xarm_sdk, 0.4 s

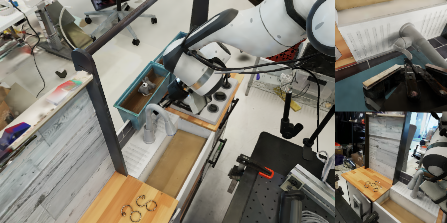R 704 -183 105, 48 36 -80, -5 92 39, 0. Camera 342 324 834, 34 -55 -76, -85 -53 0
arm.set_servo_cartesian([704.4, -183.0, 104.6, 154.2, 27.4, 170.6])
arm.set_gripper_position(1)

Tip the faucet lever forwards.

arm.set_servo_cartesian([680.5, -181.4, 98.4, 155.2, 26.7, 171.5])
